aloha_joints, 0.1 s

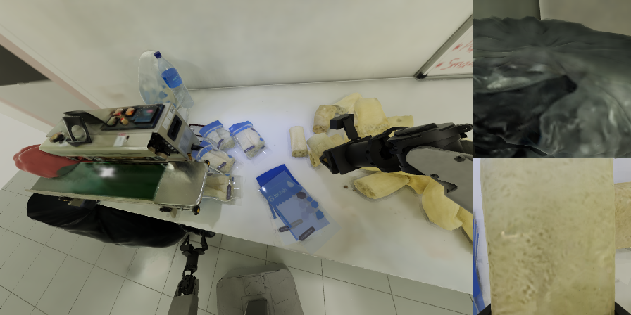R joints -79 -80 88 110 -113 -49 -32, 584 -395 147, 46 7 -88, 17 -99 1, 56. L joints -22 4 0 -83 2 -7 0, 452 252 -280, 93 0 -37, -1 -100 -4, 89. Torso joints -360. Base. Camera 420 -145 554, 50 9 -86, -15 -97 -19
[-0.387, 0.068, 0.005, -1.450, 0.032, -0.129, 0.005, 0.99, -1.376, -1.393, 1.539, 1.915, -1.967, -0.853, -0.561, 0.62, -0.360, 0.000, 0.000, 0.000]

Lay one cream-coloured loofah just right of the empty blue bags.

[-0.387, 0.068, 0.005, -1.450, 0.032, -0.129, 0.005, 0.99, -1.367, -1.464, 1.544, 1.964, -1.830, -0.879, -0.382, 0.50, -0.360, 0.000, 0.000, 0.002]
